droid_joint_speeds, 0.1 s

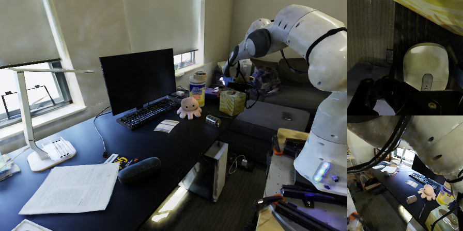R joints -42 67 -20 -69 26 131 22, 414 -622 4, 1 0 -100, 100 3 1, 88. Camera 144 607 510, 50 -75 -44, -84 -54 -5

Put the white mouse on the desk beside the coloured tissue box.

[0.00, 0.00, 0.00, 0.00, 0.00, 0.00, 0.00, 0.00]
